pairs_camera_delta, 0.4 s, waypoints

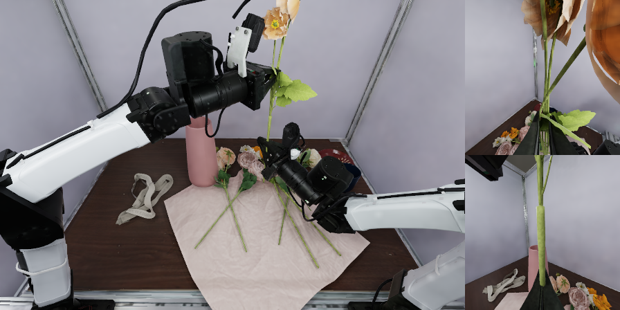R 76 -35 570, -62 -70 36, 76 -41 50, 0. L 83 -166 447, 82 -41 40, 57 53 -63, 11. Camera 667, 1 -77 -64

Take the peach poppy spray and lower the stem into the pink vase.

R: position x=+0 y=-2 z=-4 rotation rx=+0.9 ry=-0.4 rz=-0.2 grip=+34 | L: position x=+7 y=+17 z=+13 rotation rx=-3.6 ry=-0.5 rz=+2.6 grip=-11
